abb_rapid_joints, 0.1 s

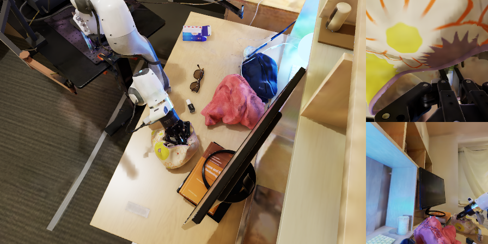R joints -18 59 -1 -95 -17 207 4, 788 -211 77, 77 -13 -62, 10 99 -9, 14. Camera 1074 -530 1138, -31 33 -89, 74 67 -1
MoveAbsJ [-18.0,59.3,-1.2,-94.9,-16.8,206.9,3.7], vmax, fine, tool0;
g_MoveTo 14.3;

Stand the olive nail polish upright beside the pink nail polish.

MoveAbsJ [-17.7,57.7,-1.5,-97.7,-16.4,207.0,3.0], vmax, fine, tool0;
g_MoveTo 4.6;
